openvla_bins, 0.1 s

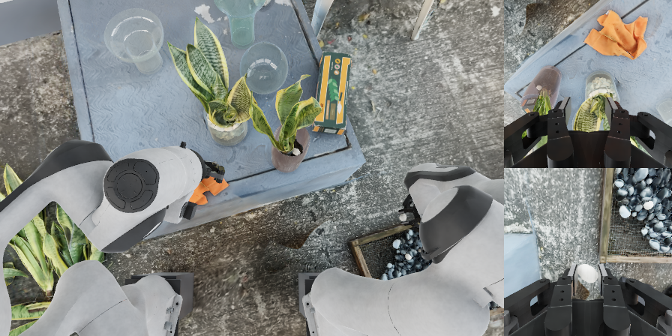R 492 157 1099, -21 27 94, 30 93 -20, 24. L -109 -10 754, 13 -10 99, -94 -31 10, 42. Camera 1406, -2 -26 -96

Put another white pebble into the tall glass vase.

116 118 118 128 129 137 1 128 128 128 128 128 128 126
